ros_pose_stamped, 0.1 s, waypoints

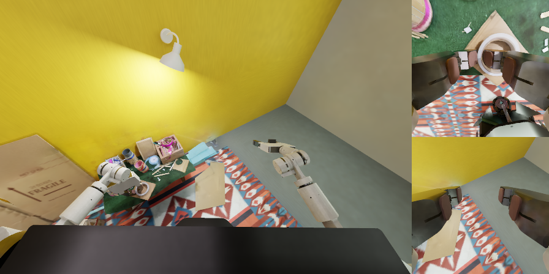R 713 -425 265, 72 -1 -69, -3 -100 -2, 101. L 421 509 17, 8 4 -100, 47 -88 0, 21. Base. Camera 64 2 1090, 64 0 -77, 1 -100 1
right_pose: {position: {x: 0.7126, y: -0.4253, z: 0.2651}, orientation: {x: -0.919, y: 0.017, z: -0.394, w: 0.001}}
right_gripper: {position: 0.1010}
left_pose: {position: {x: 0.4215, y: 0.5086, z: 0.0168}, orientation: {x: -0.969, y: -0.244, z: -0.045, w: 0.010}}
left_gripper: {position: 0.0207}
base: {forward: 0.0000, left: 0.0000, turn_left: 0.000}

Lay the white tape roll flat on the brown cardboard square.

right_pose: {position: {x: 0.7128, y: -0.4256, z: 0.2651}, orientation: {x: -0.919, y: 0.017, z: -0.394, w: 0.001}}
left_pose: {position: {x: 0.4215, y: 0.5086, z: 0.0168}, orientation: {x: -0.970, y: -0.239, z: -0.044, w: 0.008}}
left_gripper: {position: 0.0429}
base: {forward: 0.0000, left: 0.0000, turn_left: -0.001}
